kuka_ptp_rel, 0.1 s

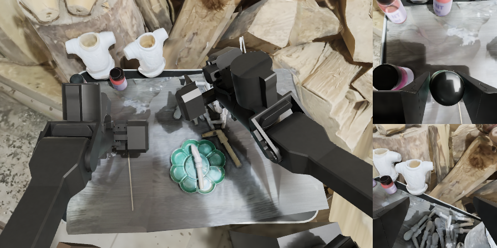R joints 21 87 49 8 4 3, 421 -88 144, 83 23 -50, 26 -97 -1, 84. L joints -15 94 60 -29 -1 -1, 370 138 61, 44 -9 -90, -23 -97 -1, 31. Camera 148 27 671, 31 -9 -95, -24 -97 1

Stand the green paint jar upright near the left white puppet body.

R: PTP_REL {A1 1.30, A2 4.99, A3 6.59, A4 -4.98, A5 -0.04, A6 0.23}
R: GRIP(85.7)
L: PTP_REL {A1 -0.04, A2 0.45, A3 -0.98, A4 1.34, A5 -0.09, A6 0.02}
L: GRIP(0.0)
